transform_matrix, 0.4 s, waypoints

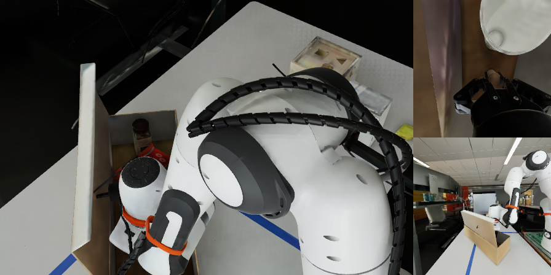R 450 -64 42, 5 -7 -100, -68 -74 2, 33. Camera 3 344 1132, 39 -53 -76, -80 -59 0
matrix: 0.736 -0.676 0.048 0.450 -0.672 -0.737 -0.067 -0.064 0.081 0.017 -0.997 0.042; gripper: 0.033

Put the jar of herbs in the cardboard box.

matrix: 0.739 -0.670 0.076 0.455 -0.667 -0.743 -0.057 -0.059 0.094 -0.008 -0.995 0.041; gripper: 0.023
